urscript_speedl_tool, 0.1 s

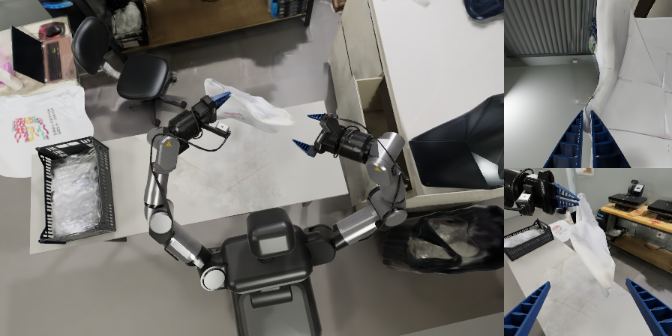R 133 969 403, -77 42 48, 53 0 85, 100. L -127 957 530, 73 18 66, -13 98 -12, 9. Camera 1570, -4 96 27, 100 4 0

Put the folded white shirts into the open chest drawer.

speedl(in_tool([-0.003, 0.044, 0.115, 0.26, -0.14, -0.21]), a=5) # right
rq_move(0) # right
speedl(in_tool([0.000, 0.000, 0.000, 0.00, 0.00, 0.00]), a=5) # left
rq_move(255) # left
